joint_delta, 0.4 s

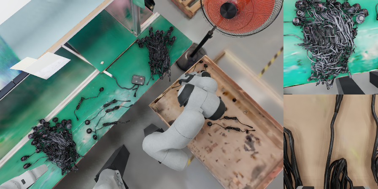R joints -65 52 -4 -113 11 164 -113, 183 -766 49, -1 0 -100, 98 -18 -1, 37. L joints 11 -37 18 -155 10 120 65, 307 397 453, 4 -3 -100, 0 -100 3, 78. Camera 226 -239 1246, 13 -10 -99, -59 -81 0

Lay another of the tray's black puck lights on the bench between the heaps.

R493537508527501516495501
